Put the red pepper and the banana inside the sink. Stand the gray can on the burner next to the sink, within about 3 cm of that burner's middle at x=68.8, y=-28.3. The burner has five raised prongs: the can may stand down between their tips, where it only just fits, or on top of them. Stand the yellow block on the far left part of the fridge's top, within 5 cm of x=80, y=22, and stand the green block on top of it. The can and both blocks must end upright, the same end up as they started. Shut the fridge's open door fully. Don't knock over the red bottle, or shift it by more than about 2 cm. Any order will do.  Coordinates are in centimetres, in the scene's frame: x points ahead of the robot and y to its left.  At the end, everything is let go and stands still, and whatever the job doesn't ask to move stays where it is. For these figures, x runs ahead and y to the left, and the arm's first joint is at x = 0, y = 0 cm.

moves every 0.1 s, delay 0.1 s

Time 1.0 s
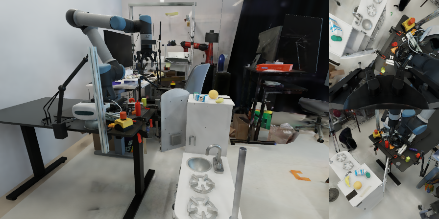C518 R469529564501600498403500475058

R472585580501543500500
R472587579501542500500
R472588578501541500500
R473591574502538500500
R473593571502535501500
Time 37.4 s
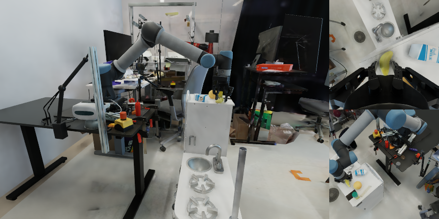C518 R593576533500600500418500558047

hold
R500499500500500500466
R500499500500500500472
R500499500500500500473
R500499500500500500473
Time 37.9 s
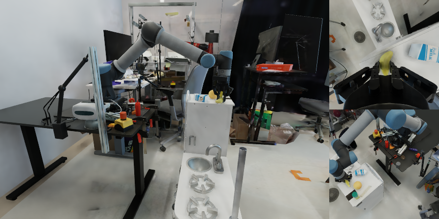C518 R593576533500600500419500558027

R500494499
R500488500
R498475496
R496462492
R485460476500502499490
R475461460500504499490
R460479444500509498490
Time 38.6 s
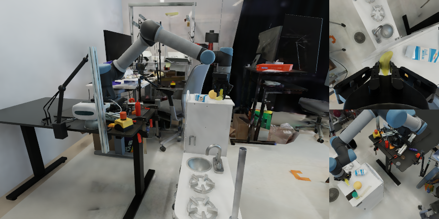C518 R591569530499600500419499559027

R448496432500513498490
R442520430500517497490
R438538431501520497490
R440556440501523496490
R442569447501525496490
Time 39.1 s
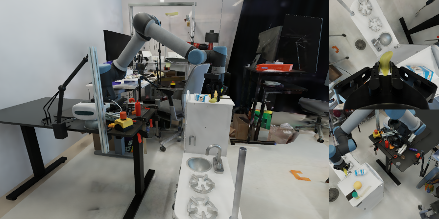C518 R576572513500600500428500569027

R447581458501527496490
R451588466501529496490
R457596475501529496490
R462602481501530496490
R468606487501530496490
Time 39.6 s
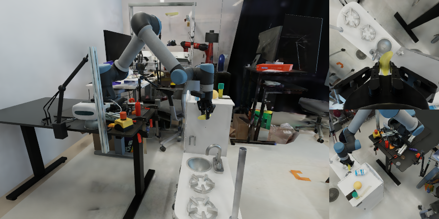C518 R559600500505600501453502588027

R473608491501529496490
R479610495501528497490
R483611498501527497490
R489612500501525497490
R493612501501523497490
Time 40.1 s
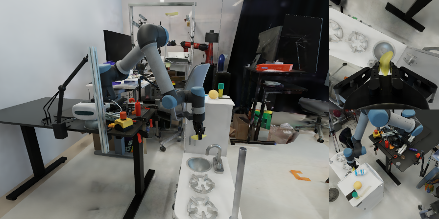C518 R552632499508600499481502598027

R498602500501519498490
R501592500501516498490
R502571500500511499490
R503553499500507499490
R503534499500503499490
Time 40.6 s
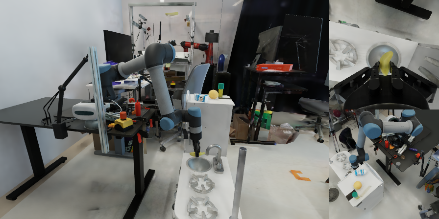C518 R552660499510600498498502600027

R503520499
R502510500
R502504500
R502502500
hold
